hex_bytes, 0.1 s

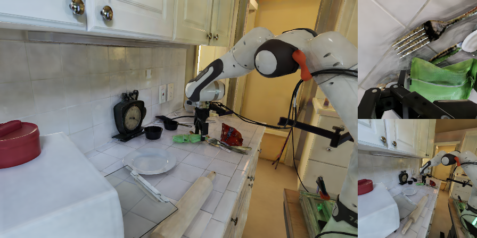R 134 443 1061, 0 100 0, 24 0 -97, 87. Camera 455, 2 31 95, 100 -6 0

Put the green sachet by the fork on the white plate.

80080080080080080000F
